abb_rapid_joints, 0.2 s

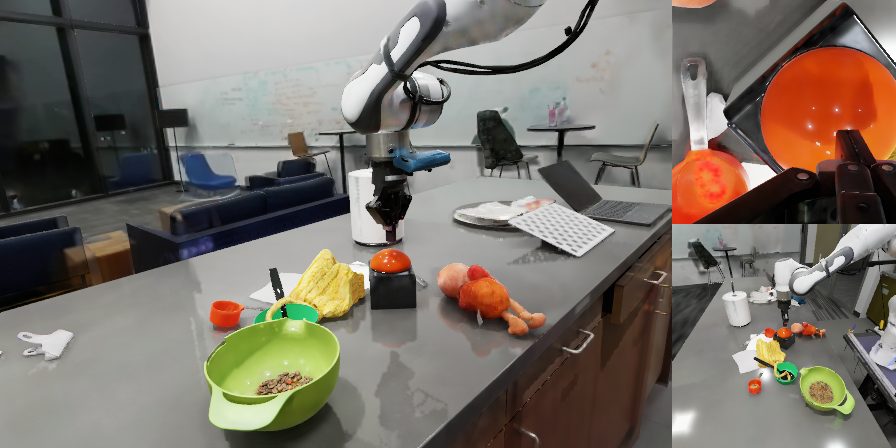R joints -9 16 -6 -107 3 122 -20, 597 -154 146, -2 1 -100, -6 100 1, 0. Camera 24 481 409, 74 -62 -26, -66 -75 -6
MoveAbsJ [-8.9,16.0,-6.1,-107.2,3.1,122.2,-20.2], vmax, fine, tool0;
g_MoveTo 0.0;

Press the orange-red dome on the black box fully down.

MoveAbsJ [-8.8,17.2,-6.0,-109.5,3.4,127.0,-20.3], vmax, fine, tool0;
